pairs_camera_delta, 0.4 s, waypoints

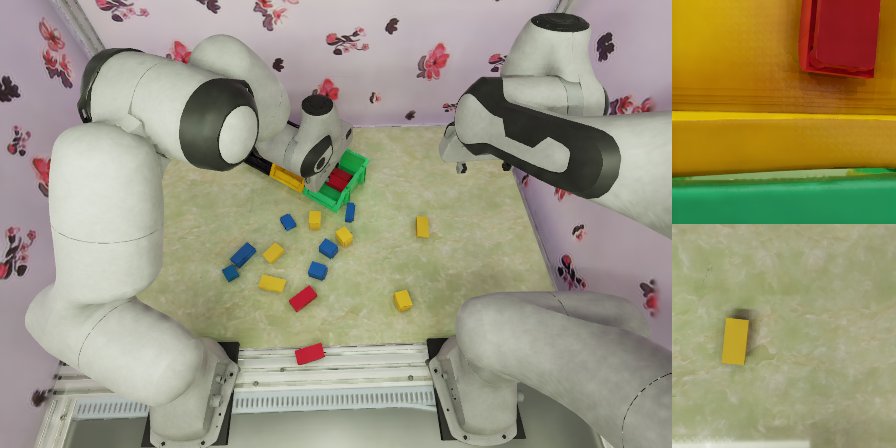R 296 -115 688, 3 52 85, 100 -6 0, 78. L -13 -156 1010, 9 36 93, 52 -81 27, 40. Camera 851, 0 -51 -86

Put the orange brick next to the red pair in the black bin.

L: position x=+10 y=-3 z=-61 rotation rx=-3.3 ry=-5.3 rz=-9.4 grip=+2
